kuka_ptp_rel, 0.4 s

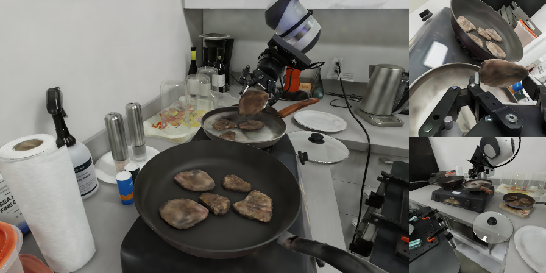R joints -32 29 21 -108 48 98 8, 553 87 255, -18 89 -42, 74 40 54, 64. Camera 257 649 481, 56 -68 -48, -77 -64 1

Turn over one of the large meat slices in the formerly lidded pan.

PTP_REL {A1 1.04, A2 -3.21, A3 -1.72, A4 -7.44, A5 8.66, A6 5.80, A7 24.75}
GRIP(24.8)
